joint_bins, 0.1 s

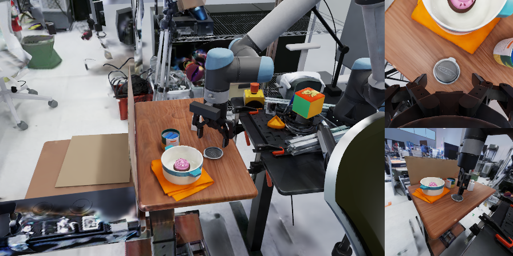R joints -181 -63 107 -136 -88 -51, 581 130 58, 2 3 -100, 77 -64 0, 85. Camera 758 949 675, -11 -82 -56, -99 12 2

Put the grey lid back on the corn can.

129 128 128 128 127 128 255
